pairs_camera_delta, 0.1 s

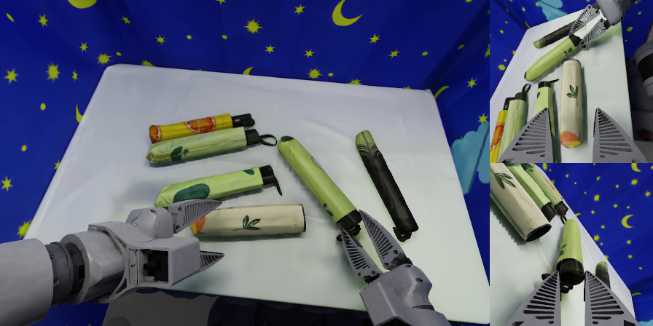R 230 127 541, -16 -63 76, 60 -67 -43, 42. L -54 120 465, 51 5 86, 5 99 -9, 81. Camera 578, 2 -46 -89

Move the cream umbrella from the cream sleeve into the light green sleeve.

R: position x=+1 y=+2 z=+7 rotation rx=-5.4 ry=-9.5 rz=+7.6 grip=-22 | L: position x=-1 y=+0 z=+0 rotation rx=-0.1 ry=+0.0 rz=-0.2 grip=-1
